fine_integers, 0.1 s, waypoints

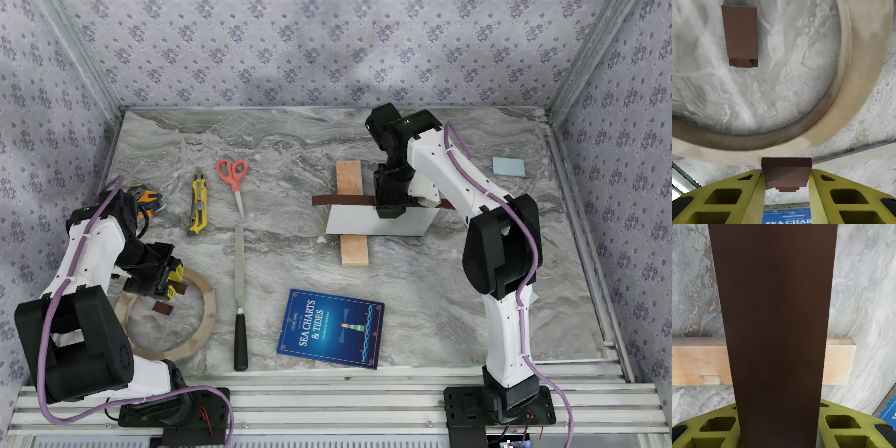R 376 -99 126, 1 12 -99, -100 -4 -2, 22. L 216 322 92, -1 -24 -97, 97 -24 5, 20. Camera -144 3 971, 49 0 -87, 0 -100 0
37596,-9907,12621,-21916,21097,1199,2198,21617,32212,9249,23272,18041,-2344,1985

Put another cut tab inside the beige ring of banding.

37515,-9852,12134,-21994,21077,1171,84,17891,37135,7695,24812,17665,-1942,24
